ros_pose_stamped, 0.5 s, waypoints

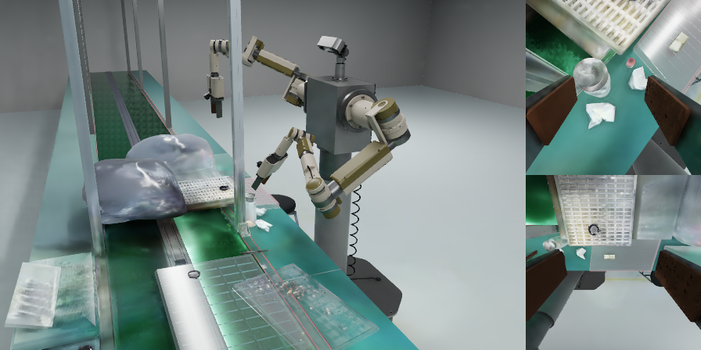R 423 -376 461, -1 0 -100, -1 -100 0, 84. L 313 -99 195, 33 -43 -84, -77 -64 3, 65. Camera 944 1678 924, -32 -88 -34, -94 34 0
right_pose: {position: {x: 0.4226, y: -0.3757, z: 0.4612}, orientation: {x: -1.000, y: 0.003, z: 0.007, w: 0.000}}
right_gripper: {position: 0.0840}
left_pose: {position: {x: 0.3131, y: -0.0993, z: 0.1946}, orientation: {x: 0.870, y: -0.405, z: 0.250, w: 0.131}}
left_gripper: {position: 0.0655}

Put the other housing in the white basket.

right_pose: {position: {x: 0.4226, y: -0.3757, z: 0.4612}, orientation: {x: -1.000, y: 0.003, z: 0.008, w: 0.000}}
left_pose: {position: {x: 0.2974, y: 0.0272, z: 0.1185}, orientation: {x: 0.921, y: -0.360, z: 0.138, w: 0.051}}
left_gripper: {position: 0.0656}
